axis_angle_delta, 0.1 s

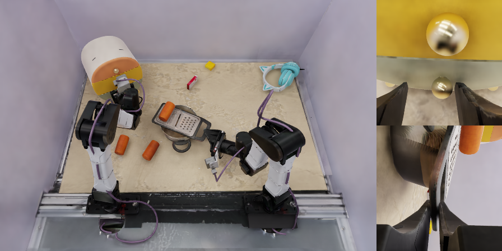R 285 -61 79, 40 89 -22, 9 20 98, 9. L 489 325 62, 82 51 -26, 52 -86 -3, 54. Camera -161 18 974, 47 0 -88, 0 -100 0

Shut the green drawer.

right position: 0.0 0.0 0.0; gripper: 0.0
left position: 0.8 -0.3 0.6; rotation: -0.32 -0.46 -0.83 1.3; gripper: 5.4
